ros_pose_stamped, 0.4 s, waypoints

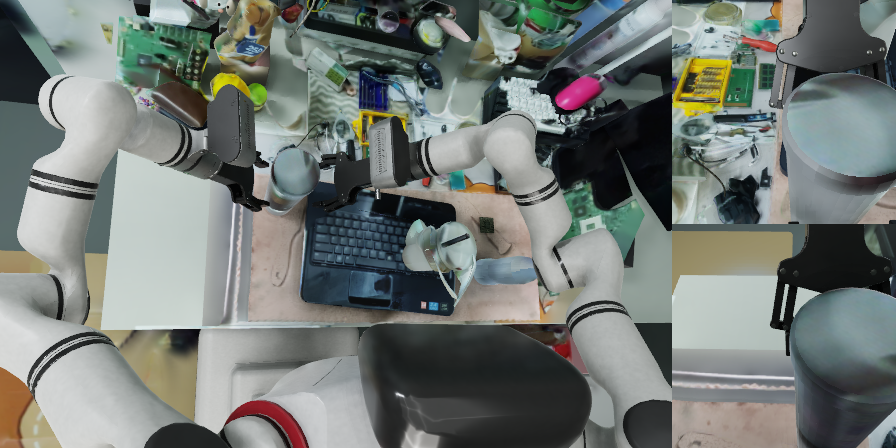R 349 39 146, -4 61 -79, 100 6 0, 63. L 343 143 146, 3 -62 -78, -100 -5 0, 63. Camera 141 207 855, 19 -26 -95, 1 -96 27
right_pose: {position: {x: 0.3494, y: 0.0389, z: 0.1461}, orientation: {x: -0.649, y: -0.688, z: -0.221, w: 0.237}}
right_gripper: {position: 0.0628}
left_pose: {position: {x: 0.3434, y: 0.1434, z: 0.1462}, orientation: {x: 0.684, y: -0.652, z: 0.236, w: 0.227}}
left_gripper: {position: 0.0628}

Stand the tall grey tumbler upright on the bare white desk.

right_pose: {position: {x: 0.3489, y: 0.0563, z: 0.1324}, orientation: {x: -0.649, y: -0.688, z: -0.225, w: 0.236}}
right_gripper: {position: 0.0578}
left_pose: {position: {x: 0.3438, y: 0.1261, z: 0.1313}, orientation: {x: 0.686, y: -0.649, z: 0.238, w: 0.227}}
left_gripper: {position: 0.0572}
